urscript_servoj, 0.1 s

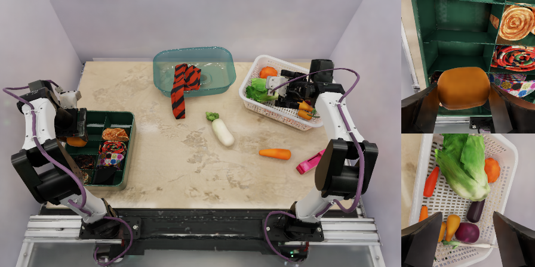R joints -6 96 79 -34 -29 -87, 454 -299 197, 60 42 -68, 78 -13 61, 71. L joints 27 94 78 -62 8 22, 280 437 142, 24 -3 -97, 7 -100 5, 61. Camera -154 6 977, 48 0 -88, 1 -100 0
servoj([-0.1057, 1.6723, 1.3875, -0.5929, -0.5030, -1.5142]) # right
rq_move(45) # right
servoj([0.4737, 1.6471, 1.3672, -1.0816, 0.1361, 0.3881]) # left
rq_move(72) # left

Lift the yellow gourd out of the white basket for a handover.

servoj([-0.1359, 1.8849, 1.7001, -0.8957, -0.3815, -1.4240]) # right
rq_move(43) # right
servoj([0.4762, 1.6617, 1.3555, -1.0476, 0.1318, 0.4009]) # left
rq_move(106) # left
